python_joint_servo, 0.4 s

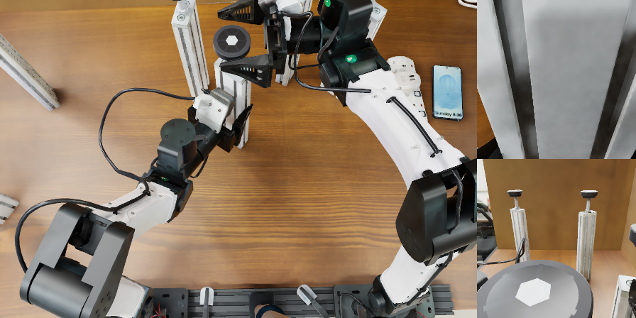R joints 18 108 89 16 -74 -1, 403 53 368, -3 100 0, 100 3 -2, 94. L joints -23 93 32 49 13 2, 391 42 176, 79 -58 -19, -59 -81 1, 61. Camera 28 32 911, 31 1 -95, -2 -100 -2
right.servo_j([0.317, 1.887, 1.561, 0.285, -1.285, -0.010])
right.gripper.move(0.094)
left.servo_j([-0.401, 1.617, 0.555, 0.853, 0.224, 0.038])
left.gripper.move(0.061)

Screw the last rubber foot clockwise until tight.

right.servo_j([0.306, 1.970, 1.711, 0.128, -1.509, -0.103])
left.gripper.move(0.044)
